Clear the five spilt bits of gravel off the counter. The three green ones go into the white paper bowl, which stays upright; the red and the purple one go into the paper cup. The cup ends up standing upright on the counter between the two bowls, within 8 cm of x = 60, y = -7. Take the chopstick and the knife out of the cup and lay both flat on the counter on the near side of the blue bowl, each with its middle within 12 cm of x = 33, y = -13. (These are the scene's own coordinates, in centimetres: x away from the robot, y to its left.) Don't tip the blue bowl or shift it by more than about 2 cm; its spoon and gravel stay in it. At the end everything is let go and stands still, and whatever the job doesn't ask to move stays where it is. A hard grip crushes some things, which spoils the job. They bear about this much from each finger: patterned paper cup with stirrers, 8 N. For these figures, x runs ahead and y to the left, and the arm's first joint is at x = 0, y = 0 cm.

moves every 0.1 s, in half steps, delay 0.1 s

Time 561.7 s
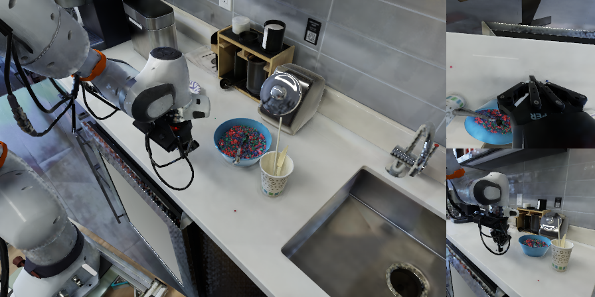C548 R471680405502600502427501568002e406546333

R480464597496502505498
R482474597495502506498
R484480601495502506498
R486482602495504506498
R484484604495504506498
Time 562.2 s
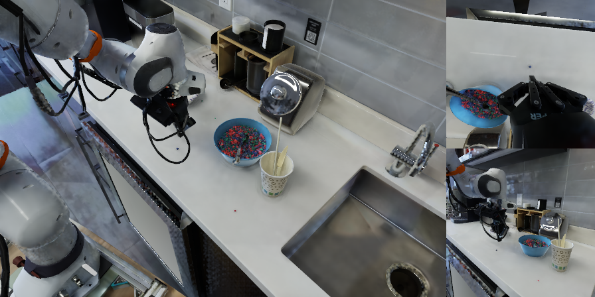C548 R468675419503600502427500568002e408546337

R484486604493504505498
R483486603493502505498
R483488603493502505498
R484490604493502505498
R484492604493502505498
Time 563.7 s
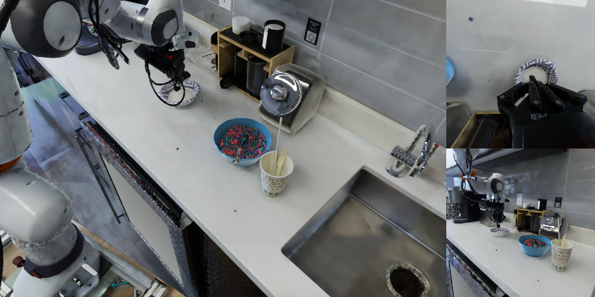C548 R460672471499600504427497569002e420557367

R499534548491500498498
R500540528491500498498
R502540517491502498498
R500538513493502496498
R500528513494502498498
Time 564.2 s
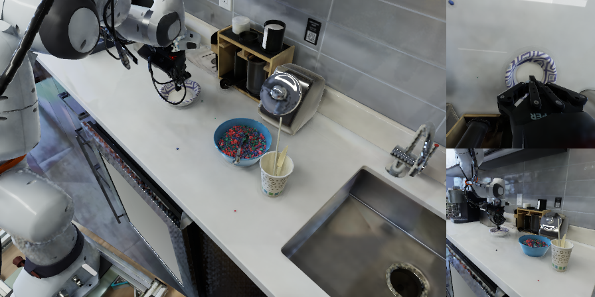C548 R460678477498600502427497569002e423562374

R501524514
R501520514
R501522514
R501524514
R501524514
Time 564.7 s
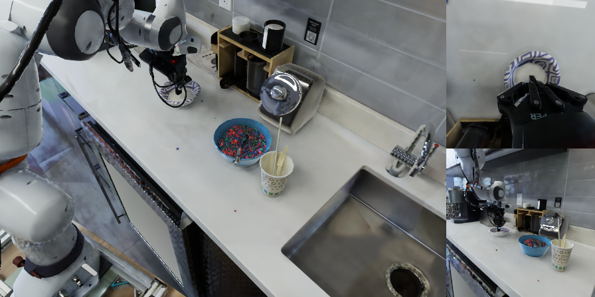C548 R460682477497600500428498569002e424564376

R503520513
R501514511
R501508511498500493498
R501506511498500493498
R501504511
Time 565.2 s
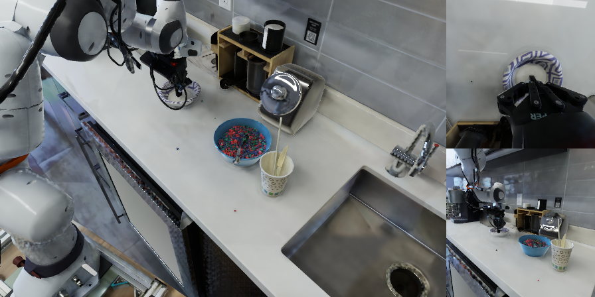C548 R460684478497600500428498569002e425565377

R501504511
R500504510
R502504507
R505504504
R504502501
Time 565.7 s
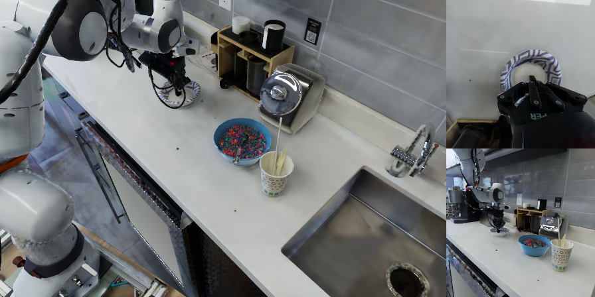C548 R459684479500600500428500569002e424565378

R504500498
hold
hold
hold
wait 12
R500498497499500502528
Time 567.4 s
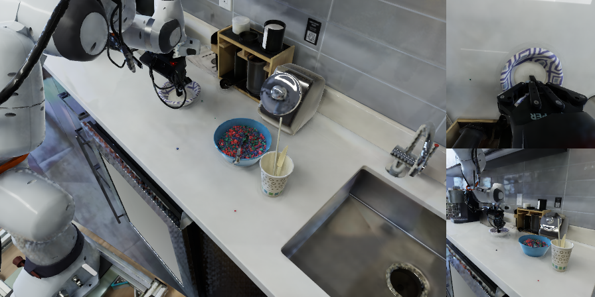C548 R460685479500600500428500569002e424566378

R500498497499500502528
R500470497499500502526
R498442499502500501516
R509422492502496501506
R518412484502492501500
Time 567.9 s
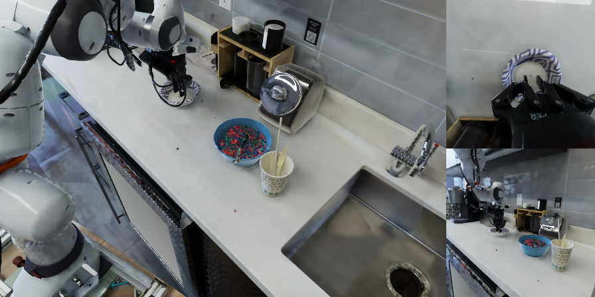C548 R460680479501600499428501569031e424564376

R536430465500480503500
R554452451500470503500
R567480441502462504500
R570498434502458504500
R566512430501458506500
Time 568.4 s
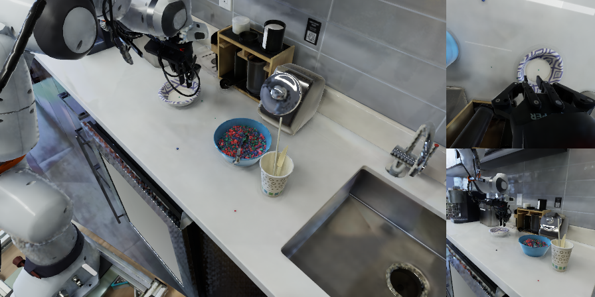C548 R469670473502600499419502558030e424560371

R562516432503456505500
R558520436503456505500
R557522441506456505500
R556528445507456504500
R552532452509458502500
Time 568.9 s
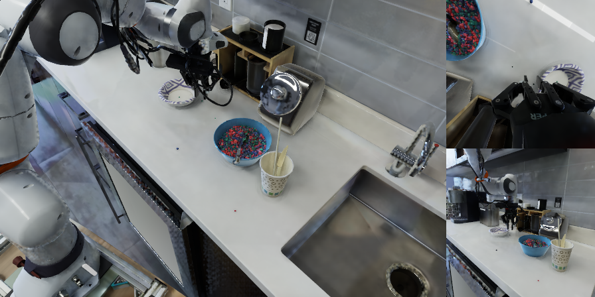C548 R484673458500600496405502532030e428559367

R536528465509468502500
R528530476509474502500
R521532484509478502500
R519532490509482502500
R519534492509484502500
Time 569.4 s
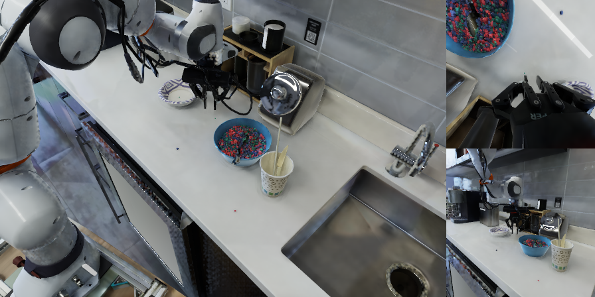C548 R490677452500600496401501517030e430559365

R517530498509488502500
R513530503510492500500
R509530508510496500500
R507532511510496500500
R505532509507498501500
